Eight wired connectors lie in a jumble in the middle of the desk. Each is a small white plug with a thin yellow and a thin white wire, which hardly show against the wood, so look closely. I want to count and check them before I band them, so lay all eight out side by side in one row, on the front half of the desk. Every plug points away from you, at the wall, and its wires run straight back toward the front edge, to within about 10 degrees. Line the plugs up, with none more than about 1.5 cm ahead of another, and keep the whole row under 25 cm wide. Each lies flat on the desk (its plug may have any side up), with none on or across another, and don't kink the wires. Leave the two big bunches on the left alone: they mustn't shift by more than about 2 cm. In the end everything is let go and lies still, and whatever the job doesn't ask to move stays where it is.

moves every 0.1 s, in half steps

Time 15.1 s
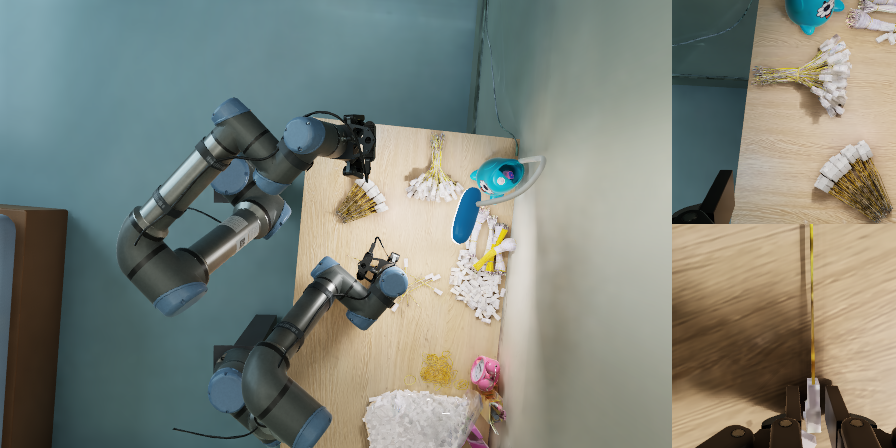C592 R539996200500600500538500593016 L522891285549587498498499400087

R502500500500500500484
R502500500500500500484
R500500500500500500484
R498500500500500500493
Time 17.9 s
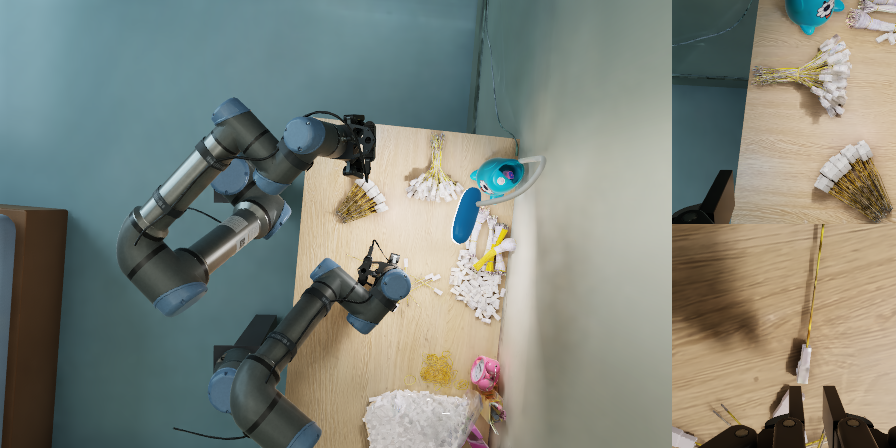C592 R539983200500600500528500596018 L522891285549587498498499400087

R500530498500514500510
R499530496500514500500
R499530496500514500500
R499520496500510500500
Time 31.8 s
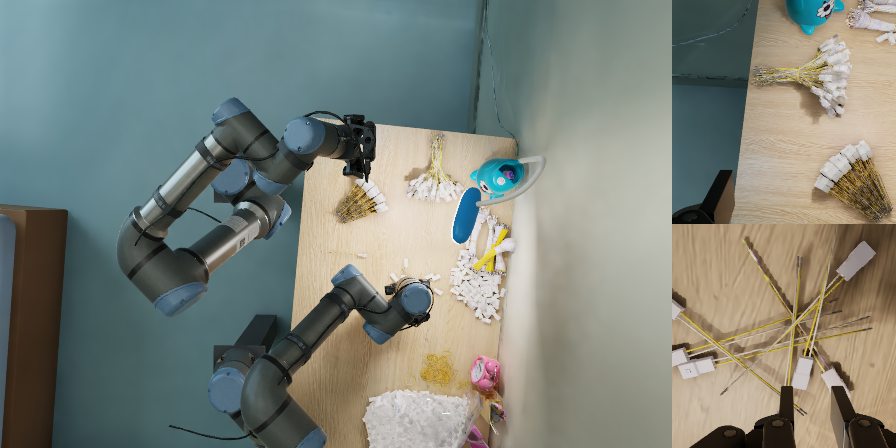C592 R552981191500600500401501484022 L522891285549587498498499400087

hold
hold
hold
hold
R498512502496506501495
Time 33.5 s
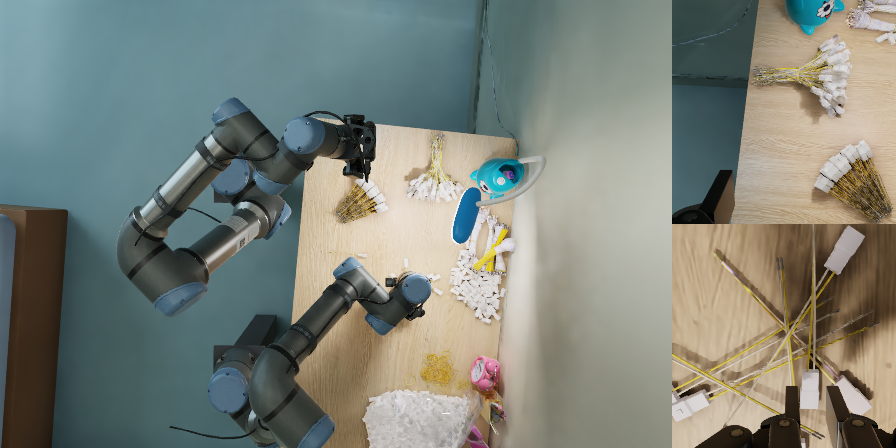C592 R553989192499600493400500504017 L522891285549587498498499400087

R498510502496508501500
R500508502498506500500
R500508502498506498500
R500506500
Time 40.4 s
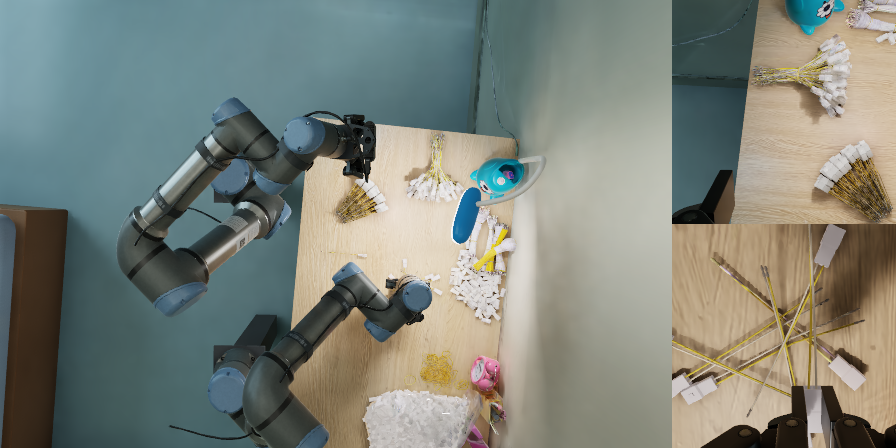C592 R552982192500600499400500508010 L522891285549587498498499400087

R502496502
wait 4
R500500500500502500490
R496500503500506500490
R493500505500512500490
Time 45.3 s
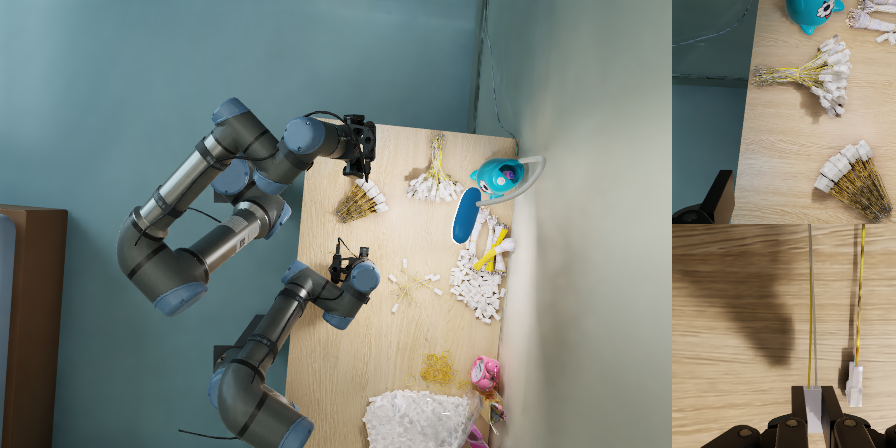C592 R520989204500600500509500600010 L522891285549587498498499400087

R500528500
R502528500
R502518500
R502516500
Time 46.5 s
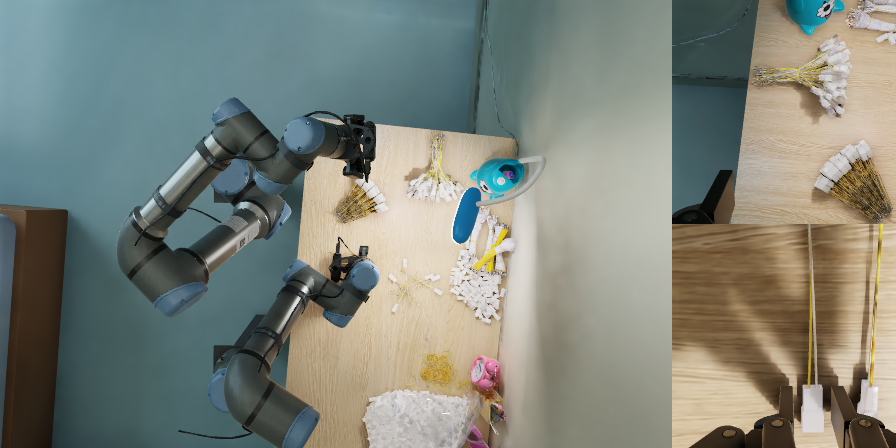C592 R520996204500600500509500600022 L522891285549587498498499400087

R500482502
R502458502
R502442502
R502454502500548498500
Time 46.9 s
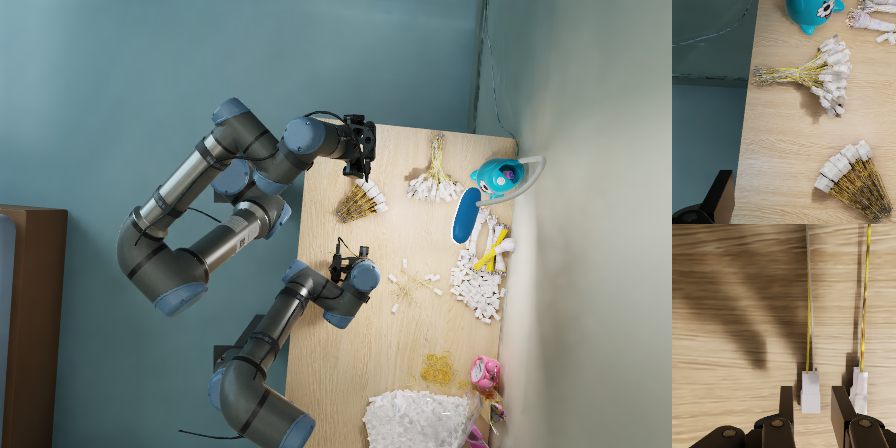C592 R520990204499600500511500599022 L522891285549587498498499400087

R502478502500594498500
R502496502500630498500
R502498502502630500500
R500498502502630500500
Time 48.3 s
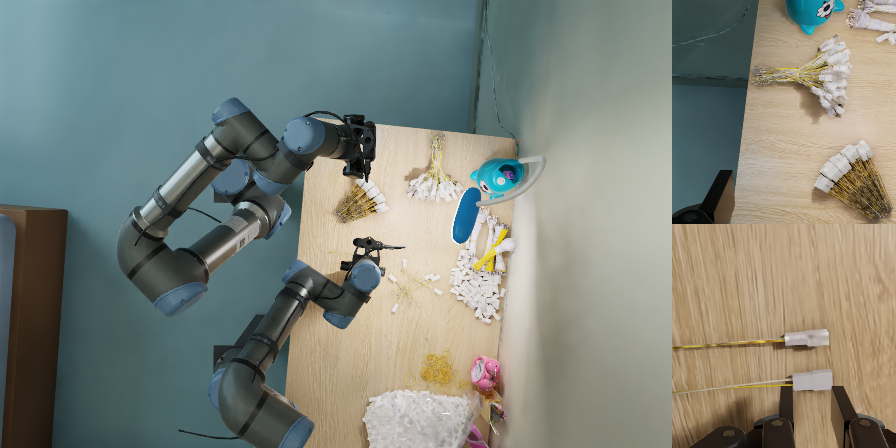C592 R520988204500600500599500484022 L522891285549587498498499400087

R564484440500526500500
R614472381500550500500
R640462337500566500500
R625462331500564500500
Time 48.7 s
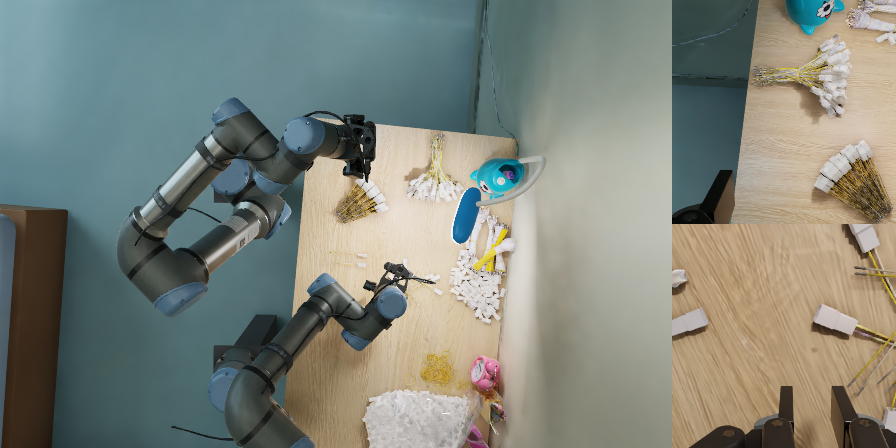C592 R536985187500600500592500460022 L522891285549587498498499400087

R585470373500546500500
R538484438500522498500
R510494484502506498500
hold
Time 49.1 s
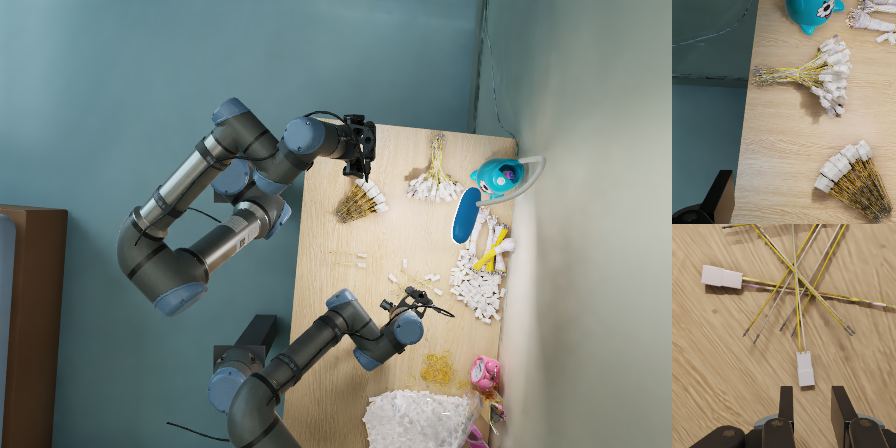C592 R547981171500600500582500442022 L522891285549587498498499400087

hold
hold
hold
R500510498502496500500
R500520498506494497500
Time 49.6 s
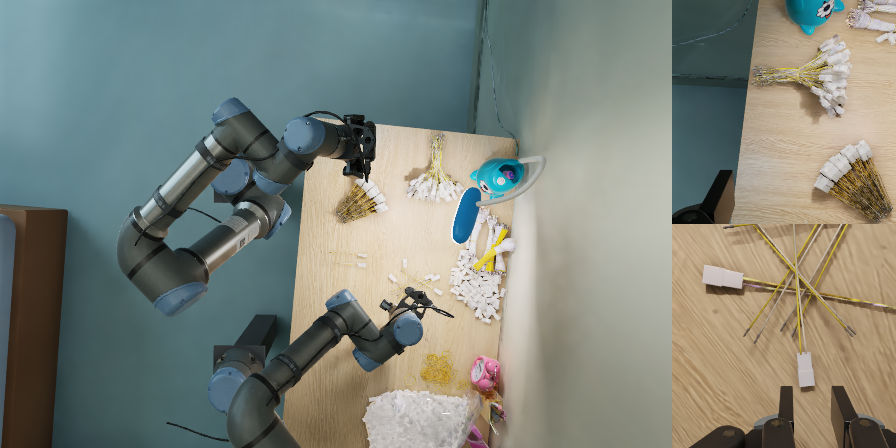C592 R547982171501600501582500443022 L522891285549587498498499400087

R500528498507492495500
R498530498509492495500
R498532498509492495500
R498532498509490495500
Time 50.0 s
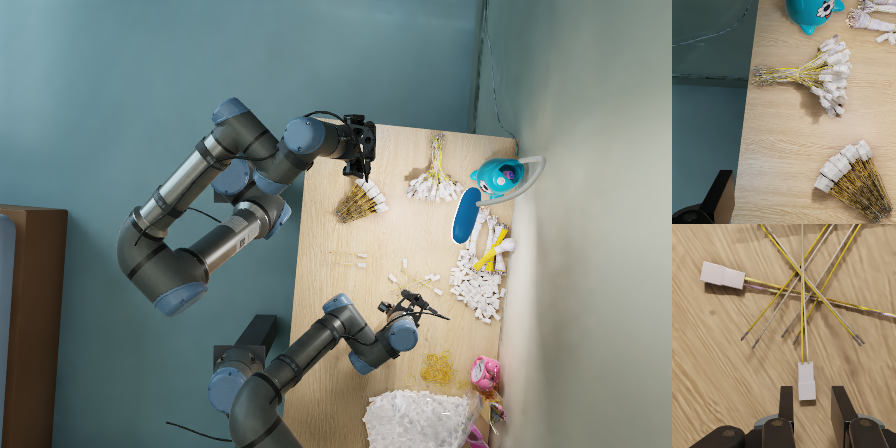C592 R547986170504600507585500448022 L522891285549587498498499400087

R498532498507492495500
R500530498507490495500
R500530498506496497500
R500530498
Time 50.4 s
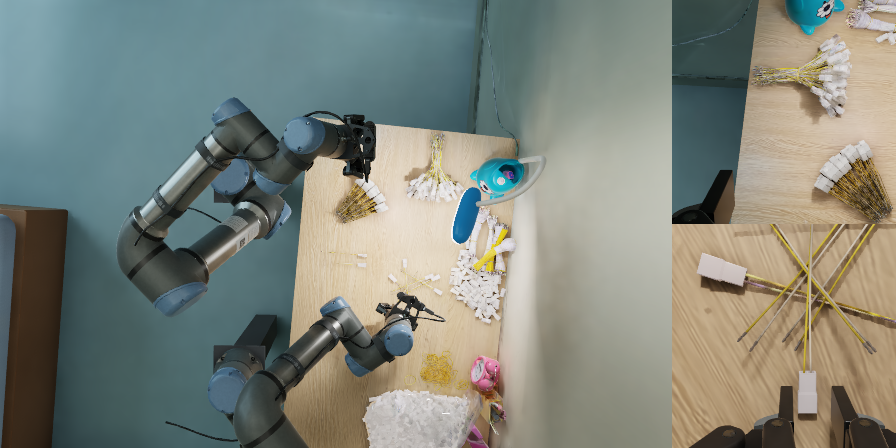C592 R547991170507599511587500452022 L522891285549587498498499400087

R498528498
R498526498
R498520500
R500516500
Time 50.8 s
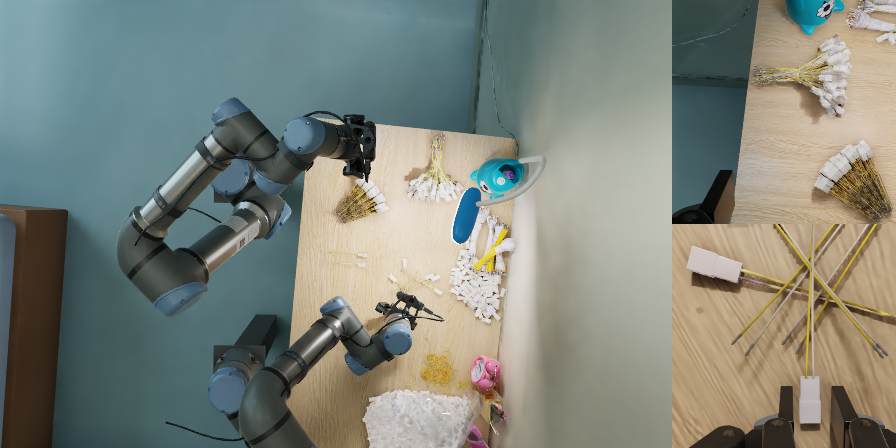C592 R547995170507599512587500451022 L522891285549587498498499400087

R500510500
R500506500
R498504500498500502494
R498504500498500502494
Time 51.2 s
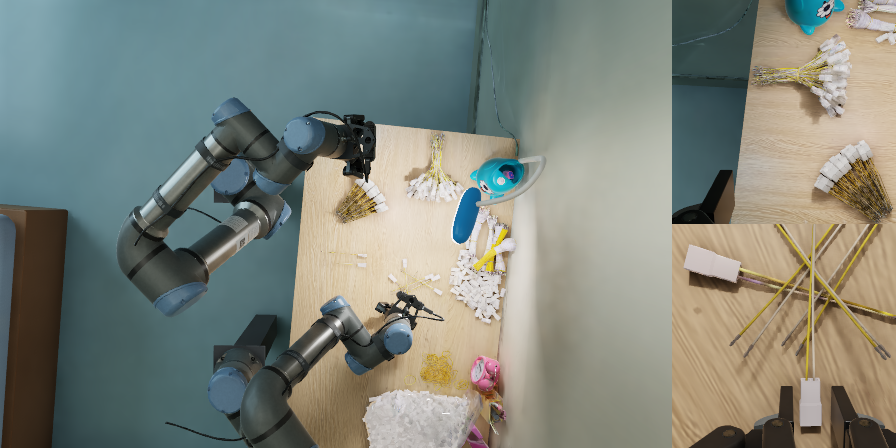C592 R547996170506599511587500451020 L522891285549587498498499400087

R500504500500500500494
hold
hold
hold
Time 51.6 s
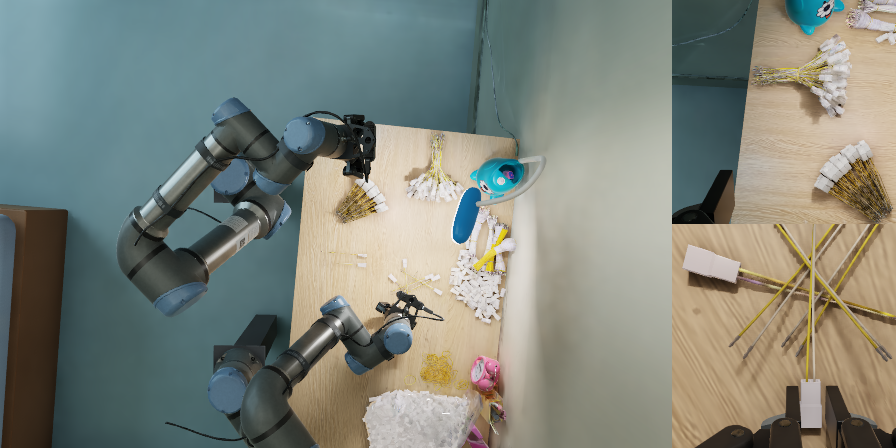C592 R547996170507599511587500451016 L522891285549587498498499400087

hold
hold
hold
hold
R500498500500500500483
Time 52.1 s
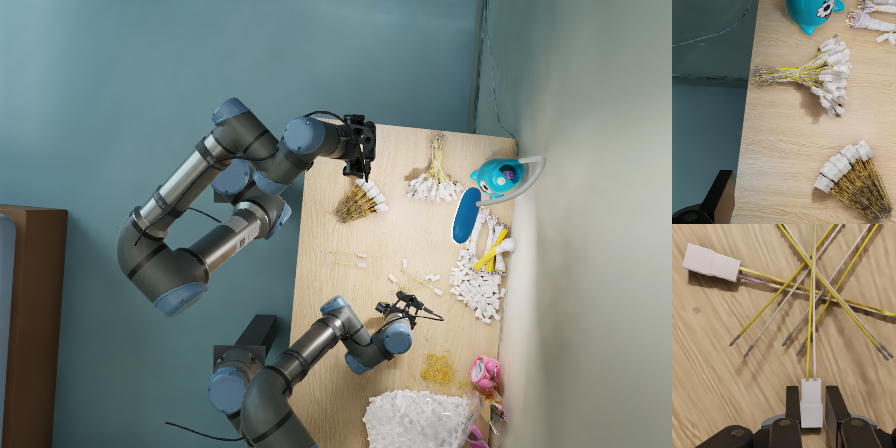C592 R547996170507599511587500451016 L522891285549587498498499400087

R500498500500500500483
R500498500500500500484
R500498500500500500490
R500498500500500500490
R500498500500500500490
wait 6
R500492500
R500484500
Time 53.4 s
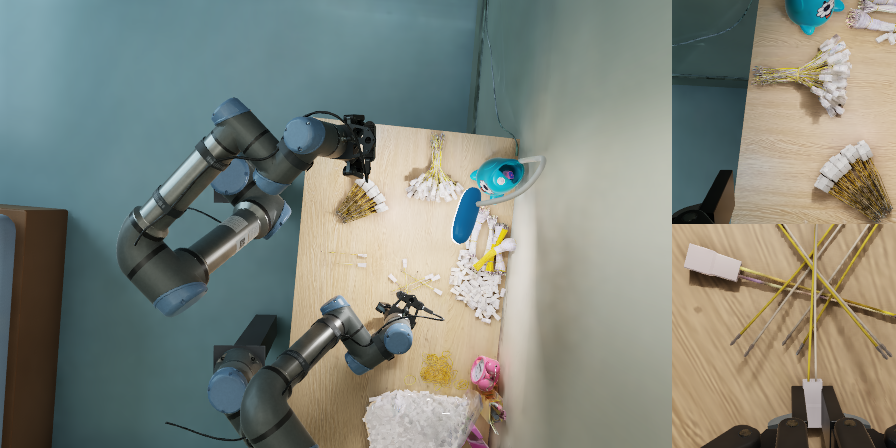C592 R547995170506599511587500451010 L522891285549587498498499400087

R500464500487500508490
R500450498474500514490
R500440500477500511490
R500442498491500505490
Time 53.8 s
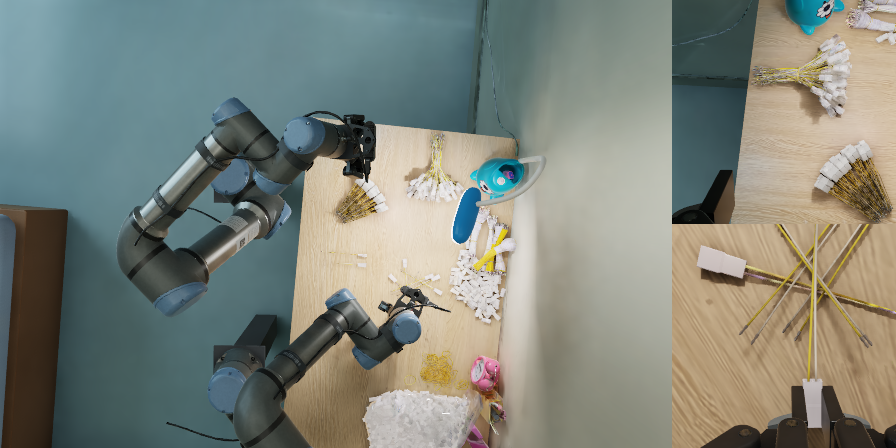C592 R547988170500600500587500451010 L522891285549587498498499400087

R498444500500484500490
R500442500500468500490
R500462500500424500490
R502482500500392500490
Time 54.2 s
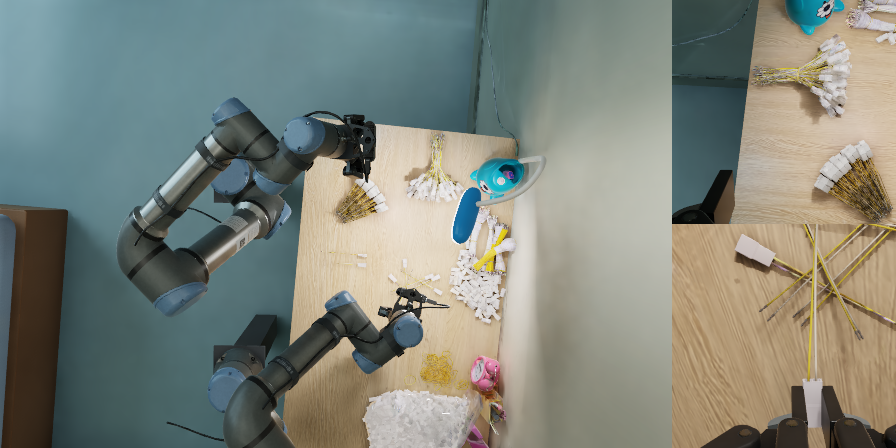C592 R547978170500600500598500479010 L522891285549587498498499400087

R500500500500370500490
R498502500500370500490
R498502500500370500490
R498502500500370500490
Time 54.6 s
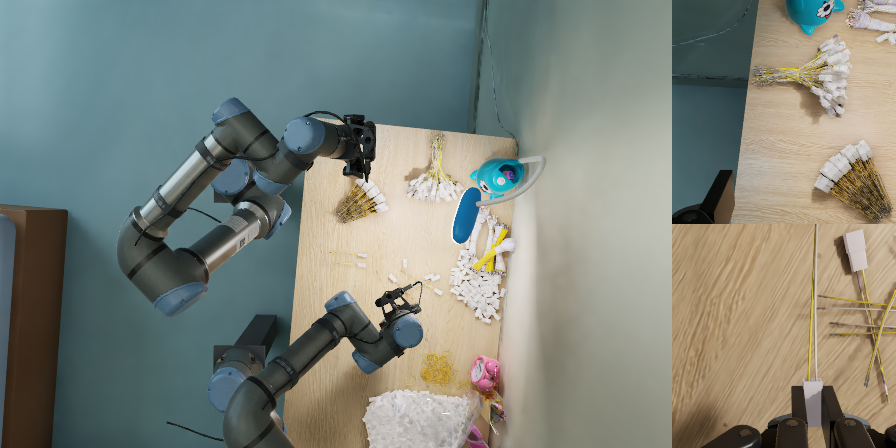C592 R547978170500600500582500557010 L522891285549587498498499400087

R498502500500418500490
R498502498500464500490
hold
hold
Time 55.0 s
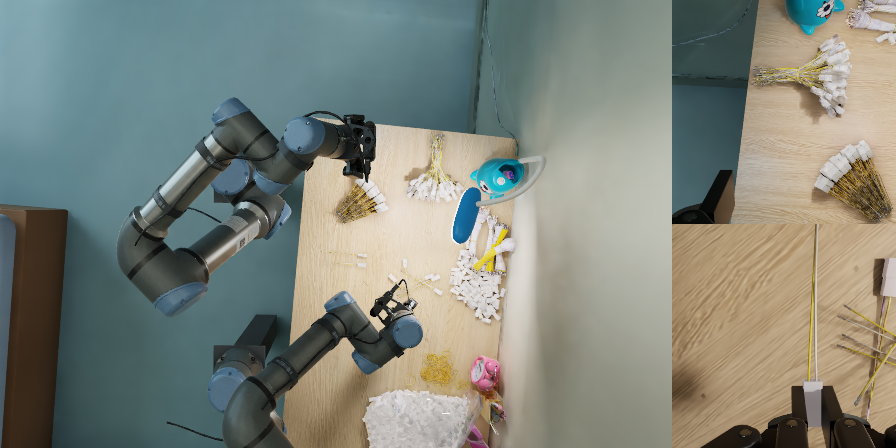C592 R547978170500600500565500576010 L522891285549587498498499400087

hold
hold
R486510518500490500490
R451532566500464500490
R404556617498432500490
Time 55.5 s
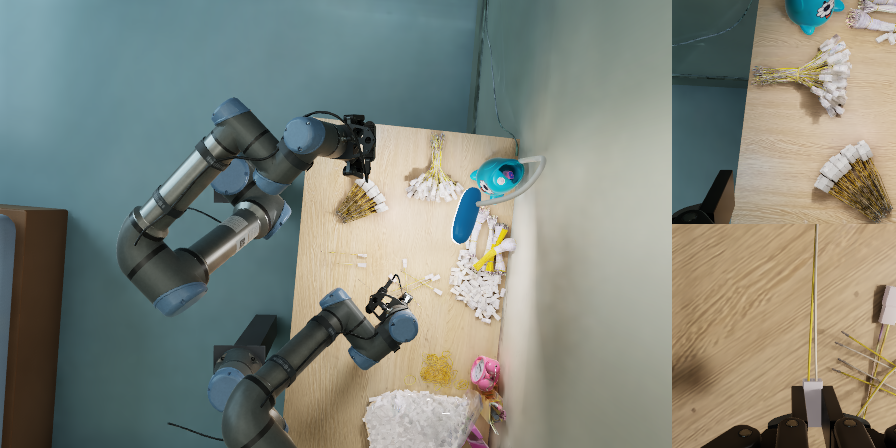C592 R544980174500600501559499581010 L522891285549587498498499400087

R366572640498412500490
R364568624498414500490
R397550583500438500490
R449524538500468500490
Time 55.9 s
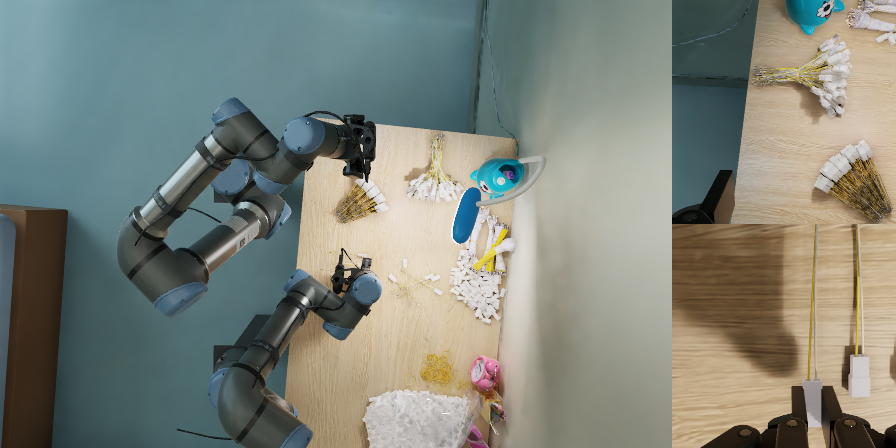C592 R521991196500600500511500599010 L522891285549587498498499400087

R487508508500492500490
hold
hold
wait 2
R500508500
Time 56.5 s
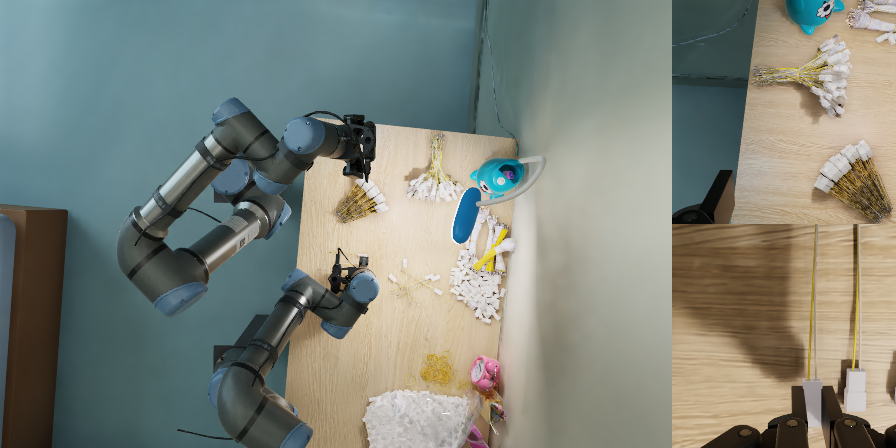C592 R520992197500600500509500600010 L522891285549587498498499400087

R500514500
R500520500
R500522498
R500518500
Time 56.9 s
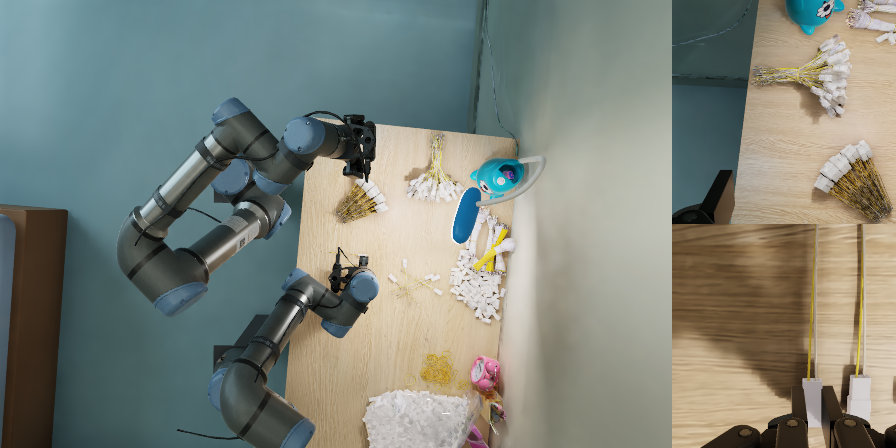C592 R520995197500600500509500600010 L522891285549587498498499400087

R500514500
R498508500500500500514
R498506498500500500512
R498502498500500500512
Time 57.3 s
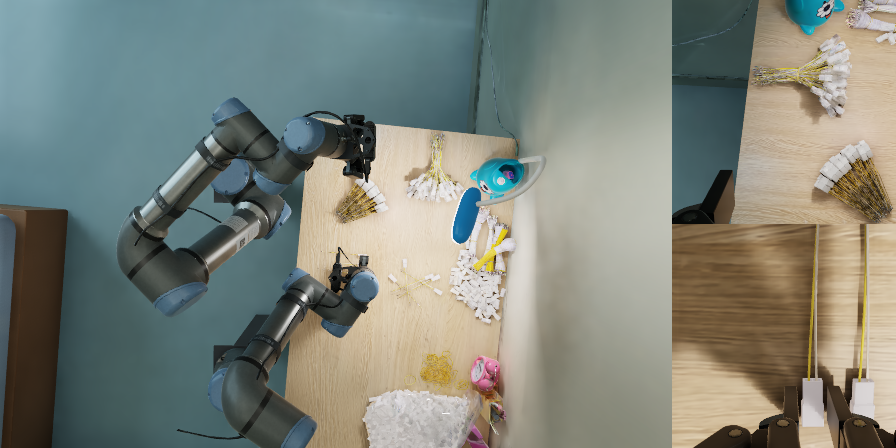C592 R520996197500600500509500600021 L522891285549587498498499400087

hold
R500492500
R500482500
R500460500
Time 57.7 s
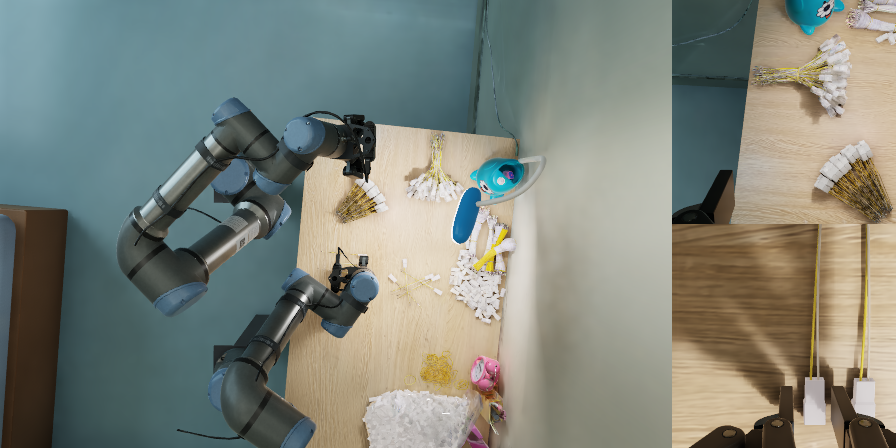C592 R520995197500600500509500600022 L522891285549587498498499400087

R500444502
R500436502500516500500
R500436502500532500500
R500458502500528500500
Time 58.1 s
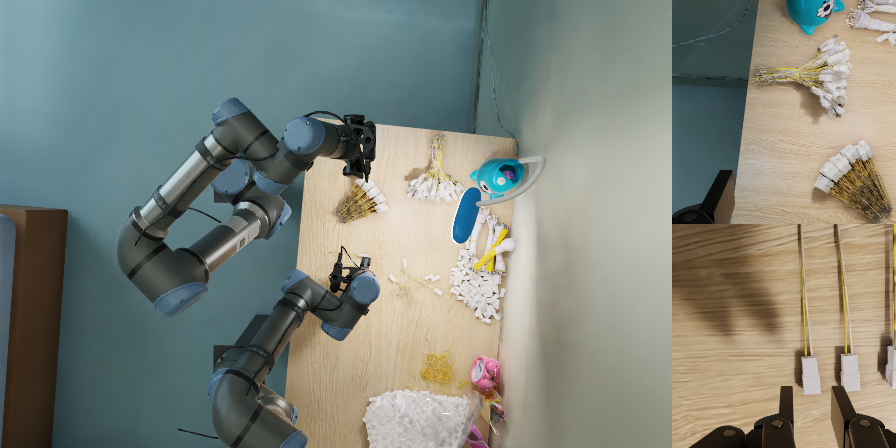C592 R520984197500600500520500598022 L522891285549587498498499400087

R501478504502512500500
hold
hold
hold
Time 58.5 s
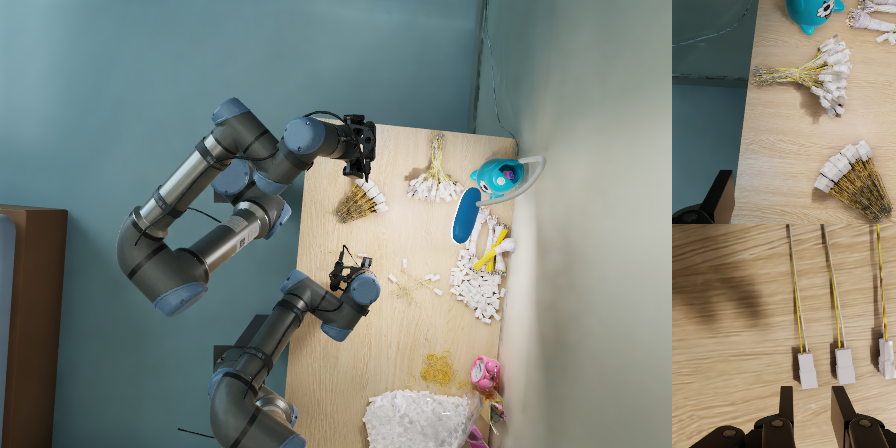C592 R520983197500600500523500597022 L522891285549587498498499400087

hold
R516496502
R559492504500506500500
R619488501500514500500
R674490489498522500500
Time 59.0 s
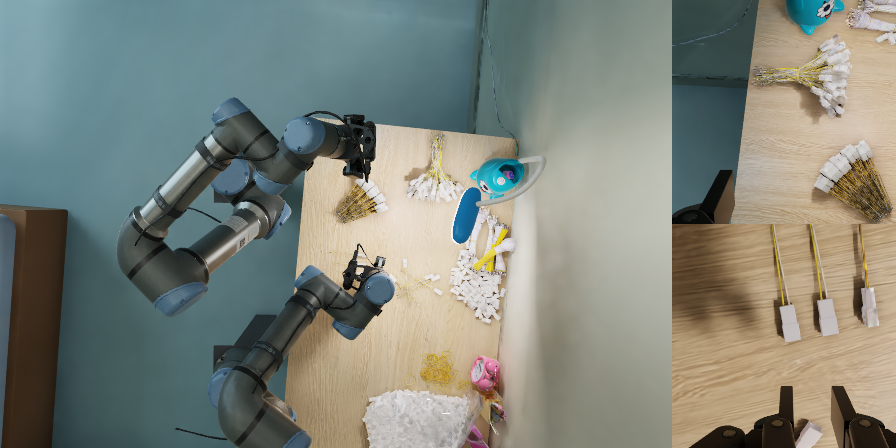C592 R533981197500600500528500596022 L522891285549587498498499400087

R708492468498524500500
R719496447498524500500
R704502431500522500500
R665506428500520500500
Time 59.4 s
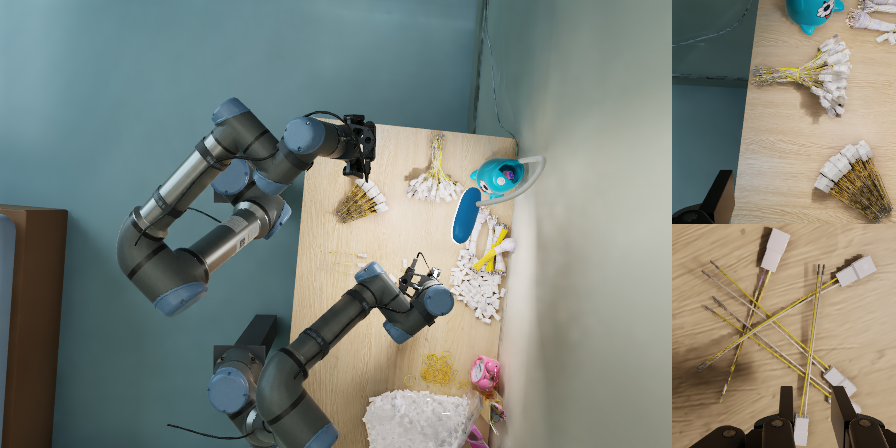C592 R571980188500600500541500591022 L522891285549587498498499400087

R607508444500514502500
R547506473500506502500
R511506492
R498504498
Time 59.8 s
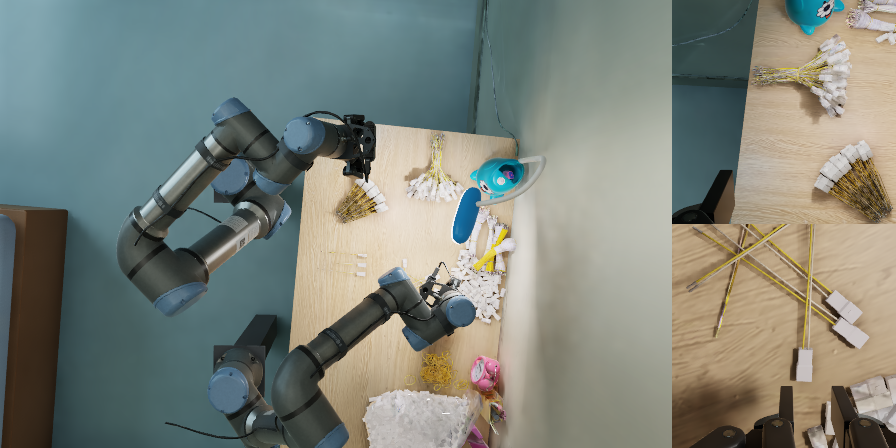C592 R580981183500600500545500589022 L522891285549587498498499400087

R498504498
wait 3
R500512500500502502500
R500522500503504506500
R502528500503504508500
R504526501505504507500
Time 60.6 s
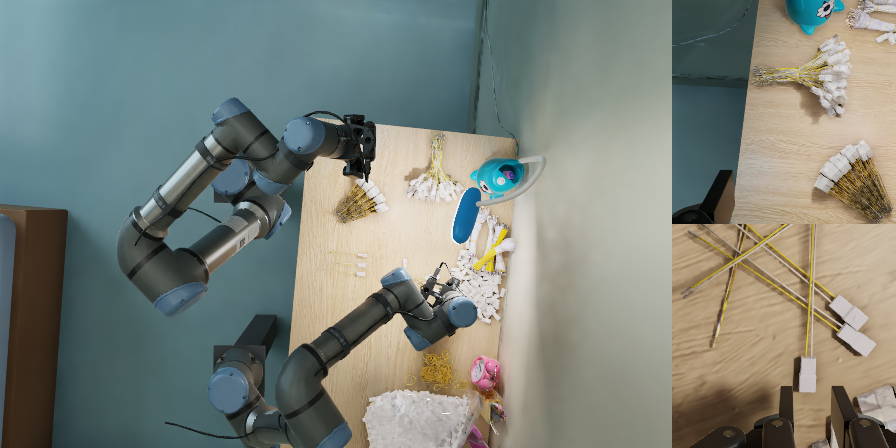C592 R580985183496600502547500588022 L522891285549587498498499400087

R502526500503504508500
R502528500505506507500
R502526500505506507500
R502528500505504507500
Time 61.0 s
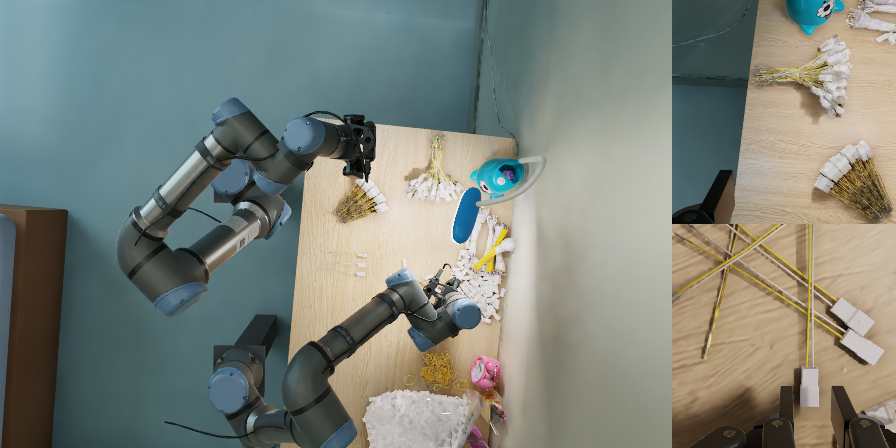C592 R580990183492600505550500587022 L522891285549587498498499400087

R504526501503502506500
R502528500
R502524500
R502520500
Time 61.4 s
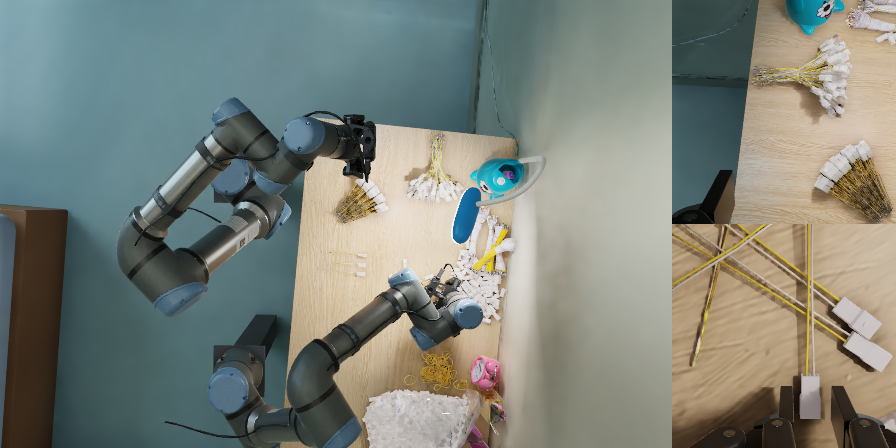C592 R580994183490599506550500587022 L522891285549587498498499400087

R500516500
R500512500
R500508498
R500506500
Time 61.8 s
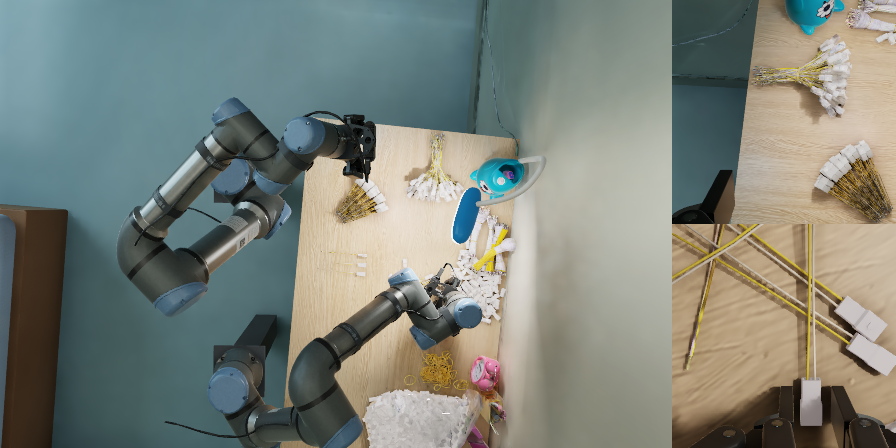C592 R580996183490599506550500587022 L522891285549587498498499400087

R500502500500500500494
R500502500500500500494
R500500500500500500494
hold
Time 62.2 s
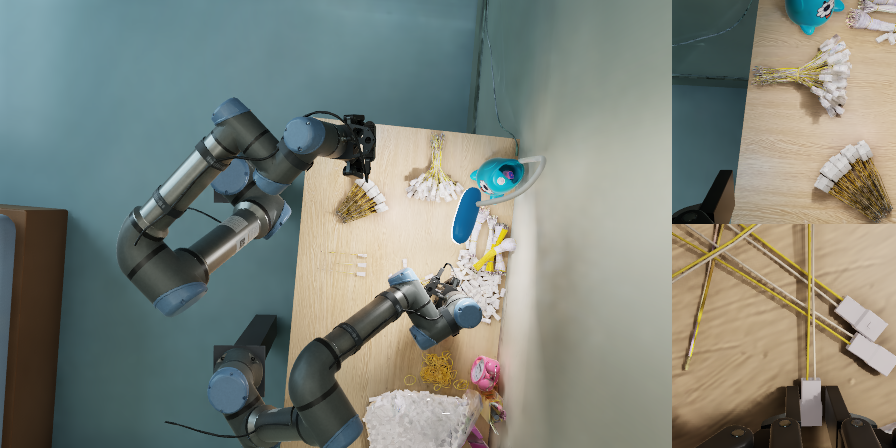C592 R580996183490599506550500587016 L522891285549587498498499400087

hold
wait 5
R500500500500500500483
R500500500500500500484
R500500500500500500484
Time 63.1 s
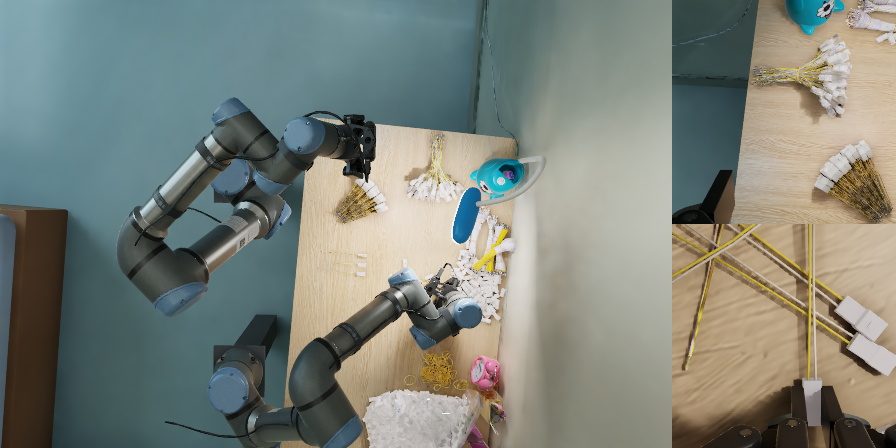C592 R580996183490599506550500587010 L522891285549587498498499400087

R500500500500500500490
R500500500500500500490
R500500500500500500490
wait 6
R500492500
R500482500
R502458500492500489490
R506436499486500476490
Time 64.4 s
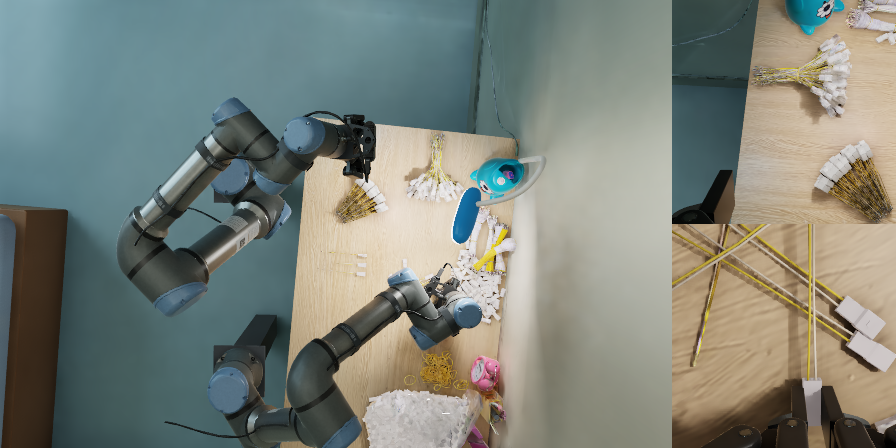C592 R580993183493600503550501587010 L522891285549587498498499400087

R504426499489484477490
R502426500497468490490
R500452502502472500490
R502474502502488500490
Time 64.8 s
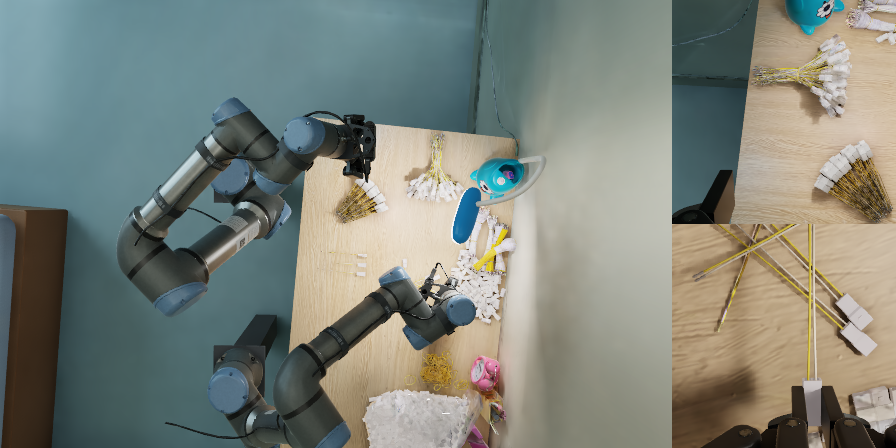C592 R580983183499600500537501593010 L522891285549587498498499400087

R502494502
R502494500
R502494502
R502496500
R502496500
R502496500
hold
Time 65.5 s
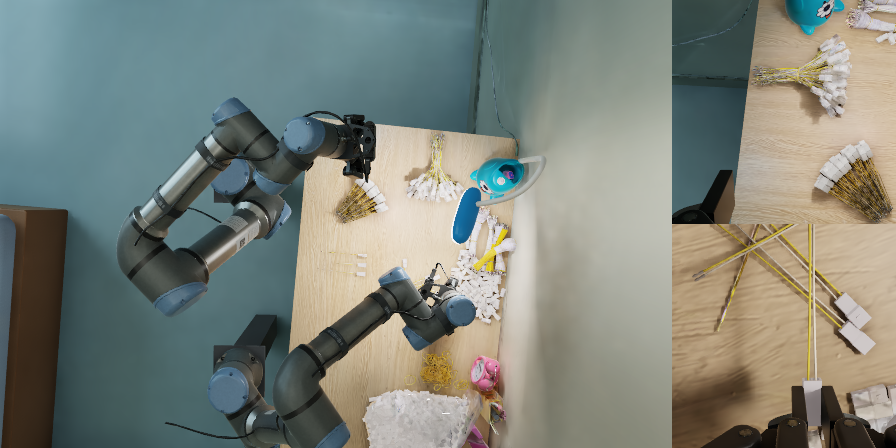C592 R580982183499600500538500593010 L522891285549587498498499400087

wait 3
R487502506
R450506521500494500490
R397514541500486500490
R348522550500478500490
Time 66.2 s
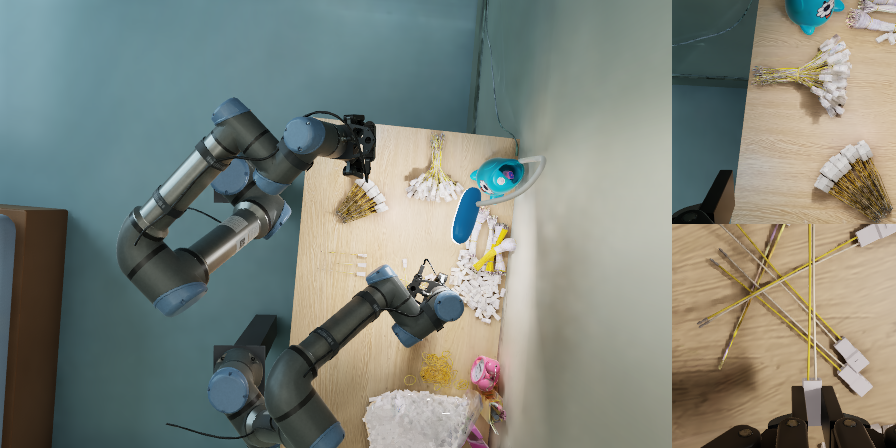C592 R569983187500600500533500595010 L522891285549587498498499400087

R312528545500474500490
R298532529500472500490
R299534510500472500490
R322532495500476500490
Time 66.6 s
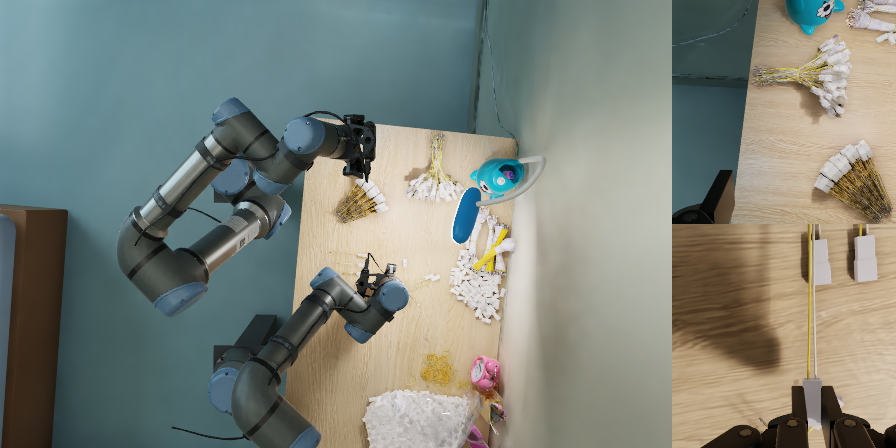C592 R535989192500600500516500599010 L522891285549587498498499400087

R359528486500480500490
R409520487500488500490
R458510492500494500490
R488504498
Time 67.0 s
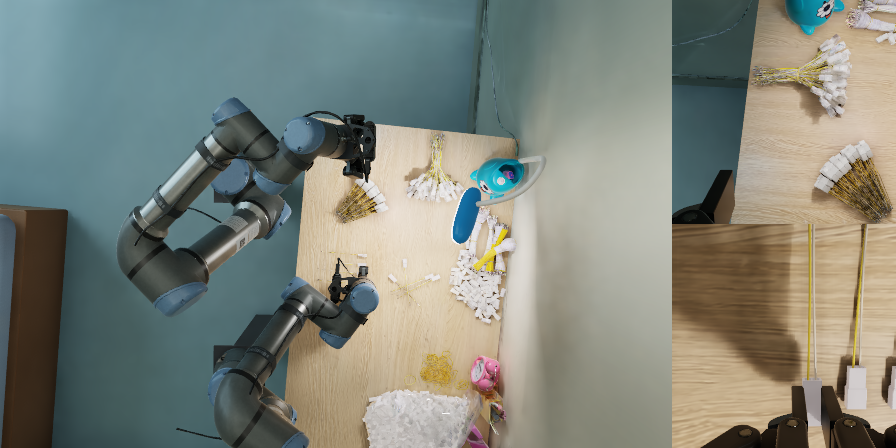C592 R519992190500600500509500600010 L522891285549587498498499400087

hold
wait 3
R500508500
R500514500
R500522498
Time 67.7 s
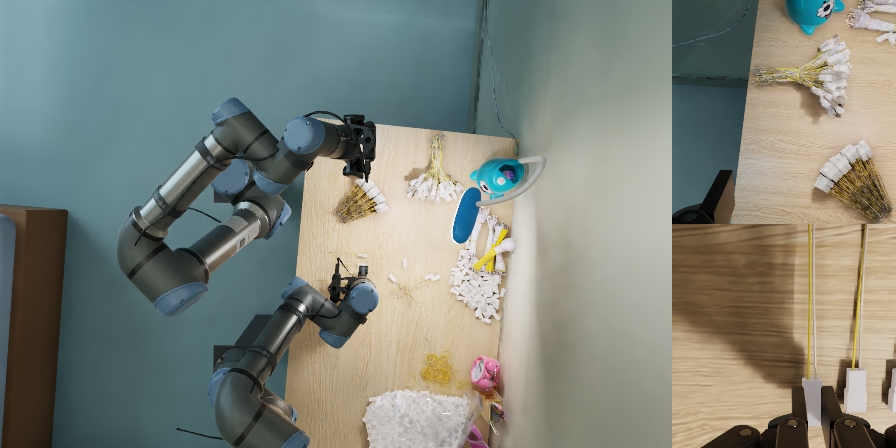C592 R519993190500600500509500600010 L522891285549587498498499400087

R498522498
R500520498
R500514498
R500510498498500500514
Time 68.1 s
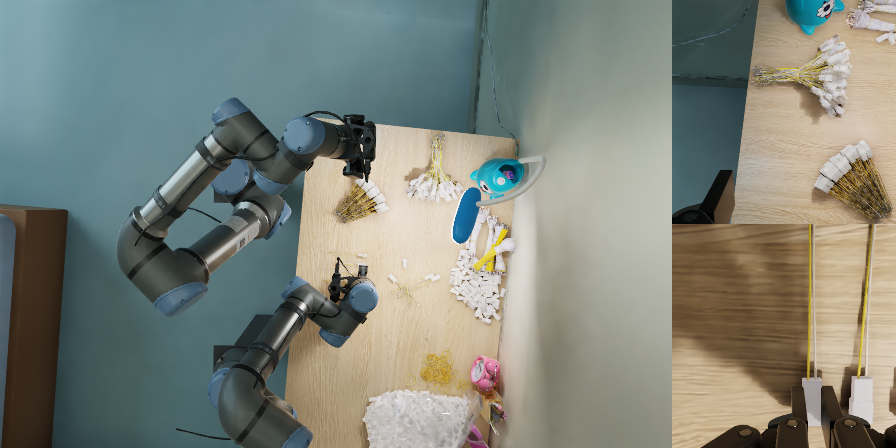C592 R519995190500600500509500600010 L522891285549587498498499400087

R500506498498500500512
R500504498500500500512
hold
R500494500
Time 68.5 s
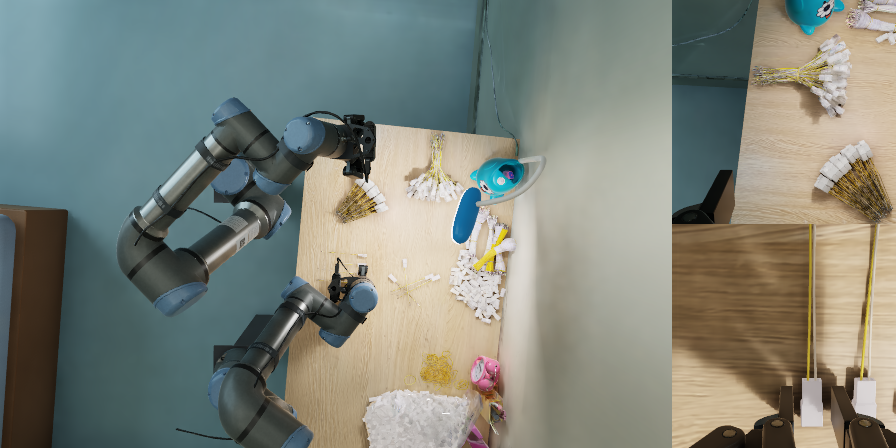C592 R519996190500600500509500600022 L522891285549587498498499400087

R500484500
R500462500
R500444502
R500456502500452500500
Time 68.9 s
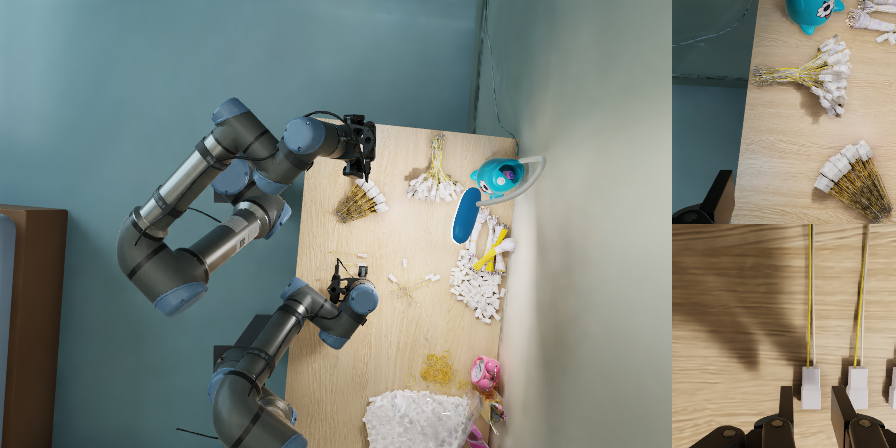C592 R519990189500600500507500600022 L522891285549587498498499400087

R500480502500406500500
R500500502500370500500
R502500500500370500500
R502500500500370500500
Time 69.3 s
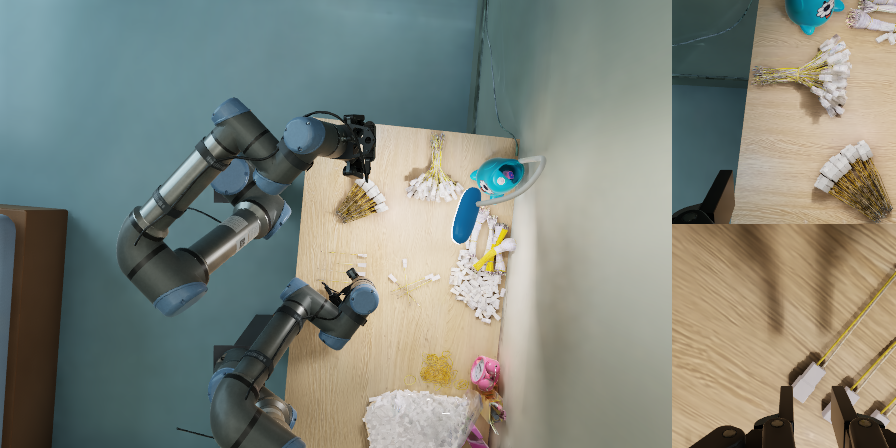C592 R519988190500600500437500578022 L522891285549587498498499400087

R502500500500370500500
R500500500500418500500
R502500500500464500500
hold
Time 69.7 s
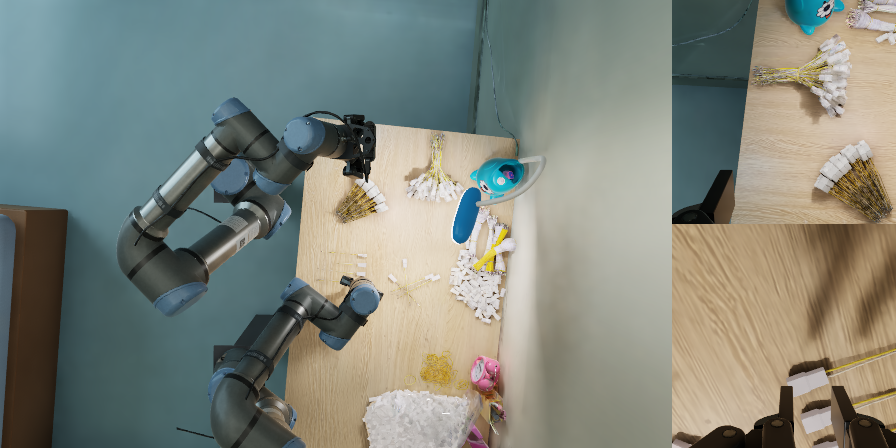C592 R519988190500600500409500541022 L522891285549587498498499400087

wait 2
R509498507500496500500
R535492521500488500500
R570486540500474500500
R603480554500462500500
